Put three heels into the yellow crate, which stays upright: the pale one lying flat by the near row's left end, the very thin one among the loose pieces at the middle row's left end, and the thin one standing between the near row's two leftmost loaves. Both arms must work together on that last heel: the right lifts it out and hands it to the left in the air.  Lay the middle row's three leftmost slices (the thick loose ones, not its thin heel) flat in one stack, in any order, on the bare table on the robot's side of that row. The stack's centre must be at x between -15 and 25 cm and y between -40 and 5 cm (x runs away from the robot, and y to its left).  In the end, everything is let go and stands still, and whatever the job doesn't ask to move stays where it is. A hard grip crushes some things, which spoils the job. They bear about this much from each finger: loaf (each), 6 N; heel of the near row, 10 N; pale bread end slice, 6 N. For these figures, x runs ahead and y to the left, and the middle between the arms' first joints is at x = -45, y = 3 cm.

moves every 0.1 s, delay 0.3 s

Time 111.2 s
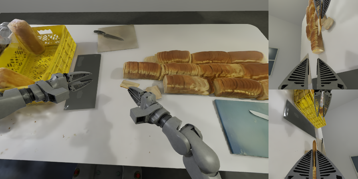C559 R494633331446535576508412547007e546602183 L446624344563543565490587452028e325568240

L549507480501509494500
L533504487501506496500
L521502492500504497500
L509500497
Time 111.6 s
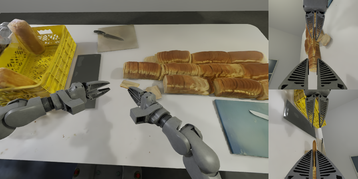C559 R494633331446535576508412547007e546602183 L469629333576537554490588454028e332579243

L503499500
hold
hold
hold
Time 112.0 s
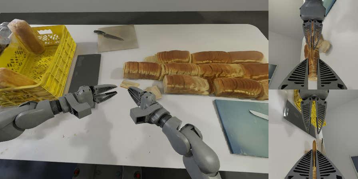C559 R494633331446535576508412547007e546602183 L476630329579534550491588454028e336582245

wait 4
L506502503
L511505507
L516507511
L518508513
L519507512
L518506511
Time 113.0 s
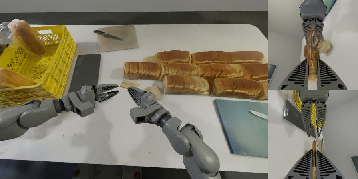C559 R494633331446535576508412547007e546602183 L479632331579534550492588454028e339583247

L515504509
L513503508
L507502504501500501488
L503501501501500501488
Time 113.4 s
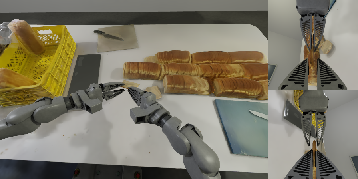C559 R494633331446535576508412547007e546602183 L485635336579534550492588454028e345586251

L500501501500500500492
hold
hold
hold
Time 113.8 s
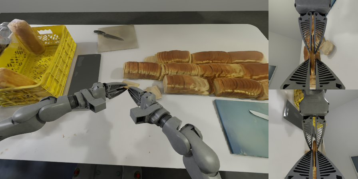C559 R494633331446535576508412547007e546602183 L488635337580534550491589455015e348587253

L500499500500500500494
L500499500500500500494
hold
hold
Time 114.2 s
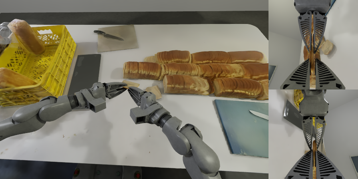C559 R494633331446535576508412547007e546602183 L488635337579534550491589455014e348587253

hold
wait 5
R500500500500500500528
R500500500500500500528
R500500500500500500517
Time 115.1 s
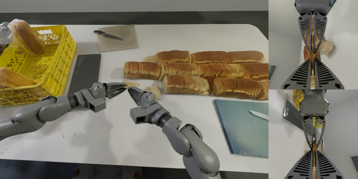C559 R494633331446535576508412547007e546602183 L488635337580534550491589455009e348587253

hold
hold
hold
hold
